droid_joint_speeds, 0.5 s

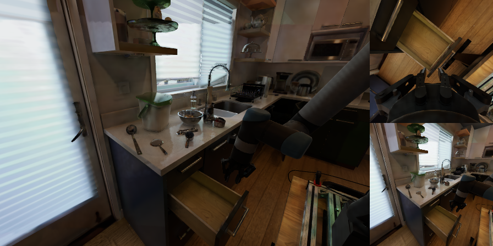R joints -188 -77 142 -163 -86 44, 409 93 -2, 14 5 -99, -78 -61 -14, 35. Camera 238 585 432, 62 -69 -37, -74 -67 2

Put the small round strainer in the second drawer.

[0.08, -0.07, -0.28, 0.43, -0.03, -0.22, 0.59]
